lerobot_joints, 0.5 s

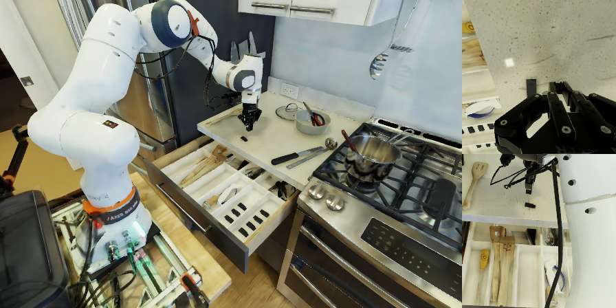R joints 24 45 -20 -93 20 135 97, 681 81 43, 0 0 -100, 98 -21 0, 17. Camera -77 -525 638, 56 55 -62, 69 -72 -1
{"j1.pos": 23.5, "j2.pos": 45.0, "j3.pos": -19.5, "j4.pos": -93.5, "j5.pos": 20.0, "j6.pos": 135.1, "j7.pos": 96.7, "grip.pos": 19}

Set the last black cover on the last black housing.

{"j1.pos": 24.9, "j2.pos": 39.4, "j3.pos": -19.5, "j4.pos": -104.6, "j5.pos": 20.3, "j6.pos": 140.8, "j7.pos": 94.0, "grip.pos": 0}
